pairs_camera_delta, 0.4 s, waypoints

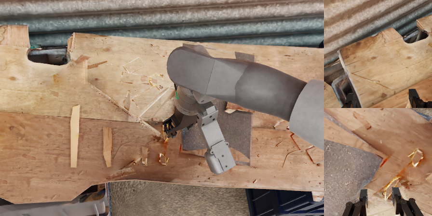R 40 45 857, -9 39 92, -87 43 -26, 33. L -484 -44 673, 28 -47 84, 92 39 -8, 72. Camera 845, 10 -39 -92

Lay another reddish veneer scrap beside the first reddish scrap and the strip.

R: position x=+68 y=-32 z=+21 rotation rx=+2.3 ry=-10.1 rz=-22.2 grip=+1
